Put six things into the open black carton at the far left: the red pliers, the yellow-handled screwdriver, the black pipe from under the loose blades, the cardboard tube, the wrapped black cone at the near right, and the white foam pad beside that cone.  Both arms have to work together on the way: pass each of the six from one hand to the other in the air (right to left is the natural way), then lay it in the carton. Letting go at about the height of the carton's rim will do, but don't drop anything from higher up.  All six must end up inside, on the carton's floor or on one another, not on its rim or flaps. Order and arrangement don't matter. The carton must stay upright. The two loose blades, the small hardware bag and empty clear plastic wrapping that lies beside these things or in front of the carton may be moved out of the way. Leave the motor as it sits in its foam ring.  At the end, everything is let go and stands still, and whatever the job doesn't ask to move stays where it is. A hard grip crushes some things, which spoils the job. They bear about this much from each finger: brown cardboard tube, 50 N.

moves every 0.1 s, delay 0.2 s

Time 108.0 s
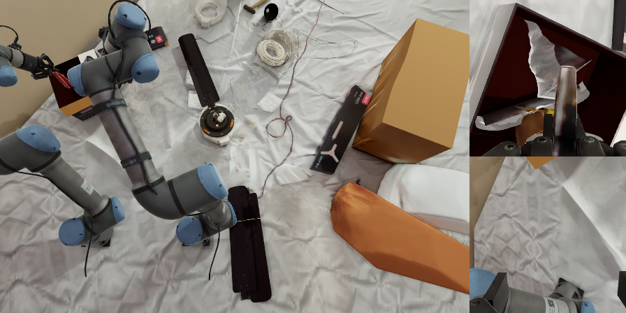C573 R390692379440579488578562512087 L276769449526592530558460571016

R631582563494533488500
R589555538495522492500
R602560529495524492500
R629572521493529490500
R615564516494526491500
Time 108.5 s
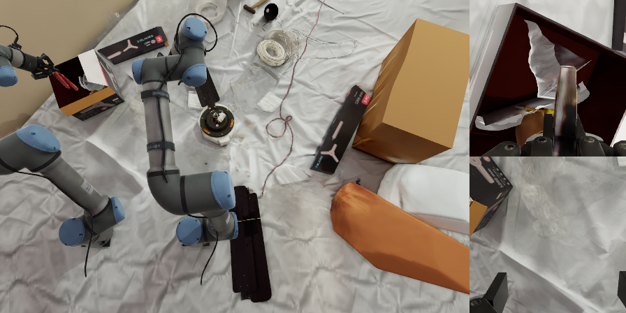C573 R436720404451587505583549474087 L277769449526592530558460571016

R618564500493526492500
R640575482492531491500
R624565482493527492500
R617564465493527492500
R629571444492531492500
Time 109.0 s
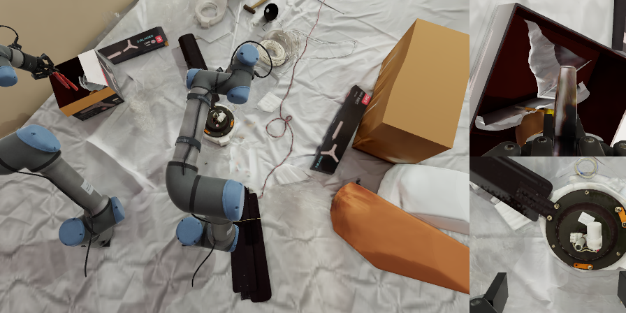C573 R495752405469594514567532433087 L277769449526592530558460571016

R612562448492527493500
R598557438492525494500
R600562420491528494500
R587553428493524495500
R570546427493522496500
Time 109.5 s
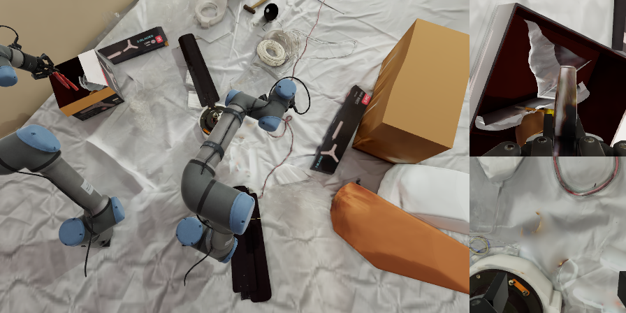C573 R544779382486598513537517408087 L277769449526592530558460571016

R566547417493523496500
R556541426494520496500
R540534435495516497500
R534531437495515497500
R537534427494517498500
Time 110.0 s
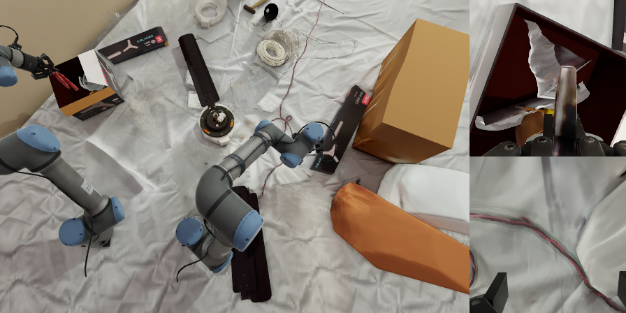C573 R576800347496600506502506400087 L277769449526592530558460571016

R519521456496510499500
R507510480498504500500
R501504494
R500502498
R500502499
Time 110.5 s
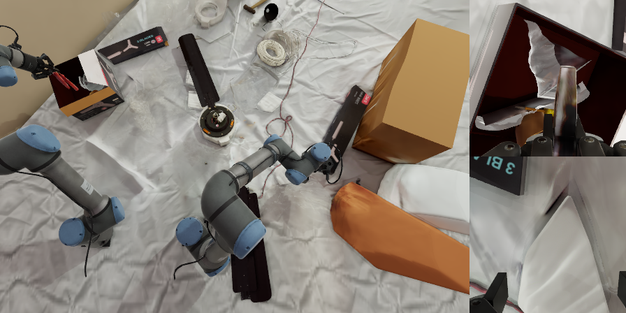C573 R586809326499600500486500401087 L277769449526592530558460571016

R500502499
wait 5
R502506500 L502503501
R505511500500498500500 L503506502
R506515500 L504508503
R507514500500497500500 L503509502
R505510501 L502507502
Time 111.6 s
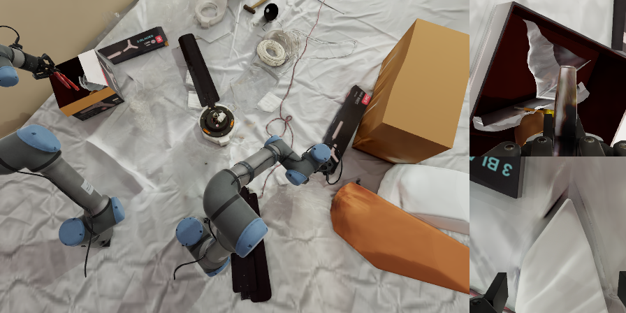C573 R587812326499600500487500401087 L277770450526592530558460571016

R505510501500498500500 L502507501
R506511501500498500500 L503507502
R507514501 L503508502
R507514501500498499500 L503509503
R505510501 L502507502
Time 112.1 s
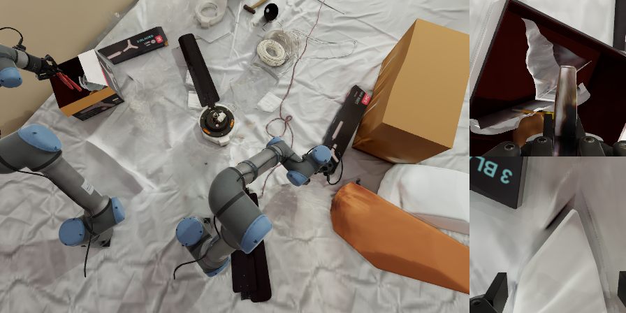C573 R589818326499600500490500400087 L279773451526592530558460571016

R502511500 L503508502
R500513500 L503509502
R498516501 L504511502
R498514501 L503509502
R493510501 L503508502
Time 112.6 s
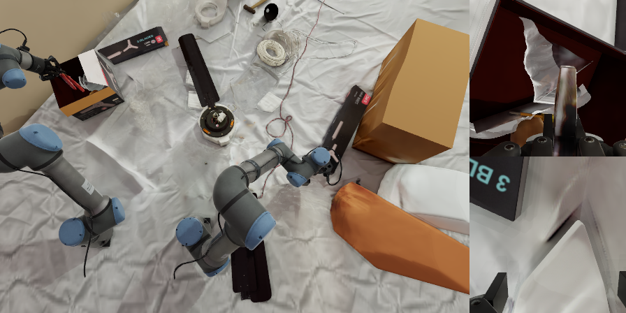C573 R591824326500600500492500400087 L280776452526592530558460571016

R488506501 L503509502
R484504502 L504510502
R484502503 L504510502
R491501502 L502506502
R496499501 L503509502
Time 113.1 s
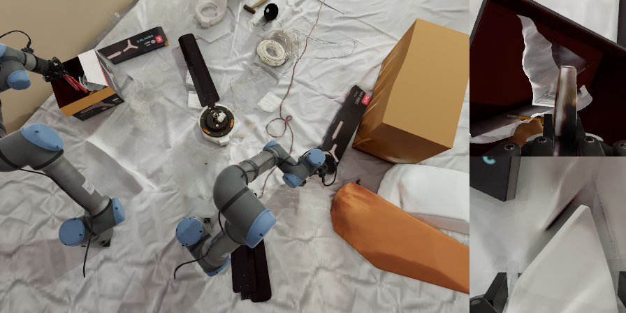C573 R586828326500600500492499400087 L282780453526592530558460571016

R500498501 L504512503
R500498501 L505511503
R501498501500499500460 L503506502500500500531
R501498501500499500460 L501502500500500500531
R500499501500499500460 L500502500500500500531
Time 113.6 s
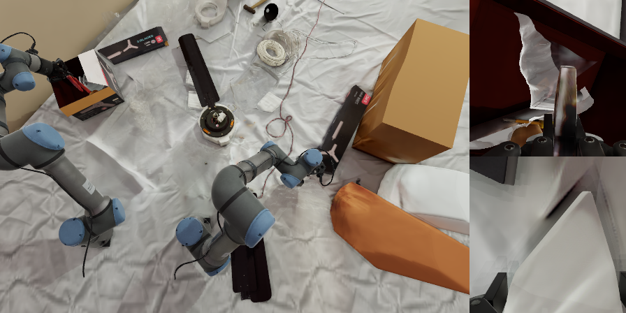C573 R585829326500600500492500400087 L283784454526592530558460571016

R500500500500500500460 L500502499500500500520
R500500500501500500460 L500501499500500500507
R500499500500500500460
hold
hold
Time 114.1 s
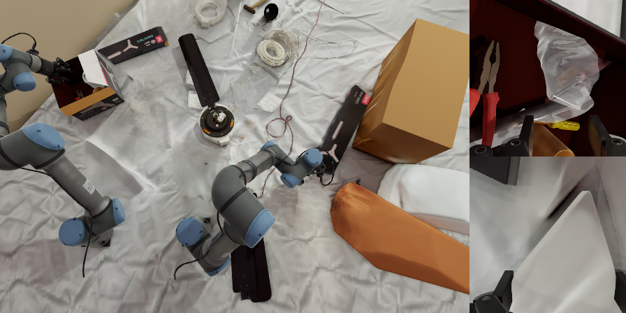C573 R585828327500600500492500400079 L283784454526592530558460571046

hold
hold
hold
hold
R495479502 L492480493
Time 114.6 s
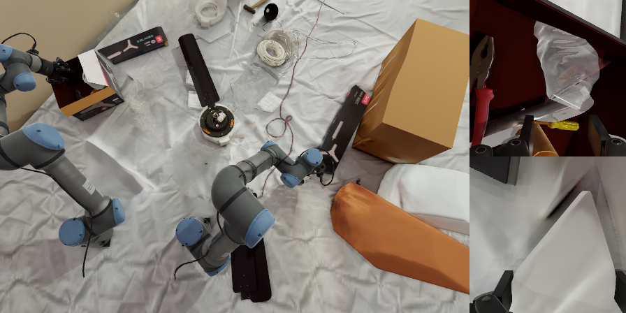C573 R585828327500600499492499400079 L283784454526592530558460571046

R491459504 L484460486
R475450511503493503490 L496450479501502498500
R463458516505485505490 L516456477503505497500
R451464520506480507490 L536463475503507496514
R449466520505480507490 L542465474503507496514
R448467521505480507490 L547466474503507496514
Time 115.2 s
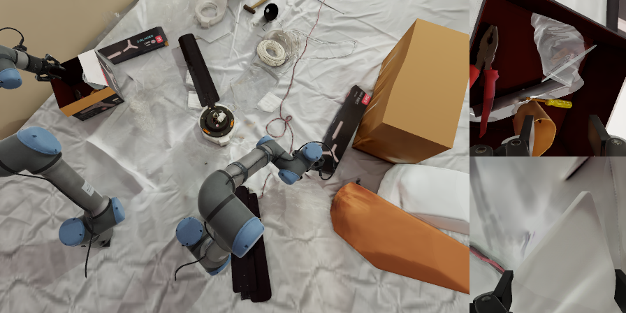C573 R575811331496600504504504400079 L284768447530590531559457568046

R448467521505479507490 L547466473503507496500
R448467521505480507490 L547466473503507496500
R449467520505480507490 L547467473503506495500
R449466521506480507490 L547467474503506495500
R449466521506480507490 L547467474503507496500
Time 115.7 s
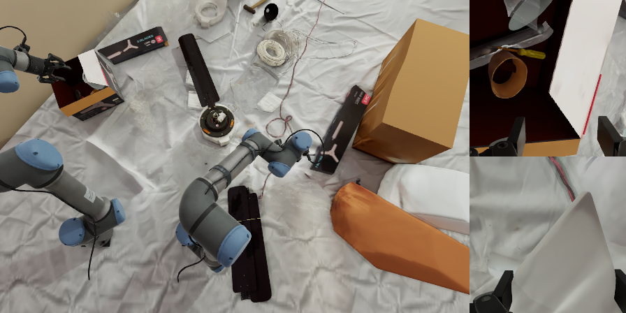C573 R551796341482598508535514407079 L305752434539587531563450559060

R449466521506480507490 L547466473503507496500
R449466520505480507490 L547466473503507496500
R449466520505479507490 L547466473503507495500
R449466520505480507490 L547467474503507496500
R449466521506480507490 L547467473503507496500
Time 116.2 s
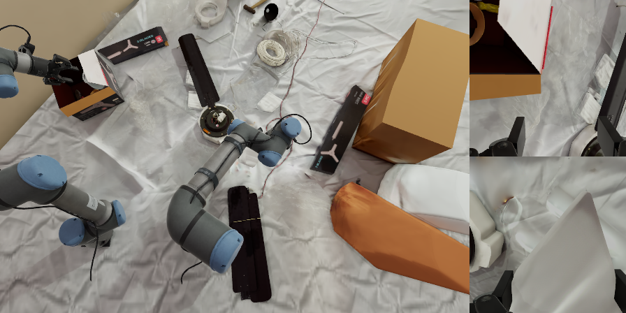C573 R528780351469594510560527425079 L326736421549582530565443550060

R449466520506480507490 L547467473503507496500
R448466520506480507490 L547467473503507496500
R449466520505480507490 L547467473503507496500
R449466521505480507490 L547467473503507496500
R449466521506480507490 L546467473503507495500
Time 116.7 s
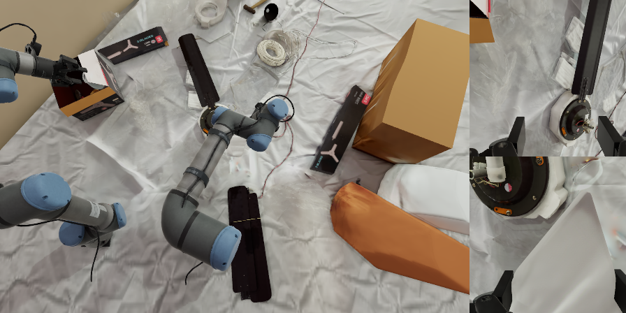C573 R505764360456589506576541450079 L347721408557577528566437540060

R449467520506480507490 L546466473503507495500
R449467520505480507490 L547465473503507496500
R449468520505479507490 L547465473503507496500
R449468520505479507490 L547466473503507496500
R449468520505480507490 L546466473503507496500
